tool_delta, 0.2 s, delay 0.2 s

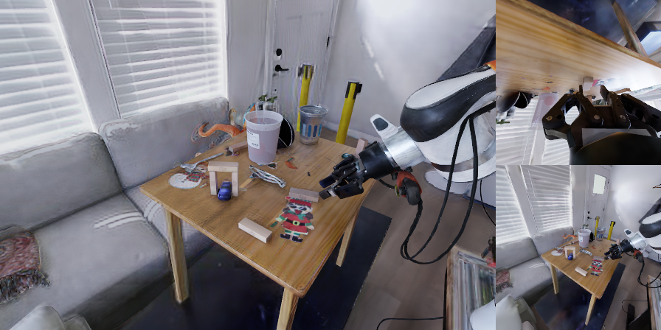R 196 393 519, -69 70 18, -26 -1 -96, 46. Camera 433, 0 53 85, 100 -1 0

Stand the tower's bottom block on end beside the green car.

R495497527503501501501
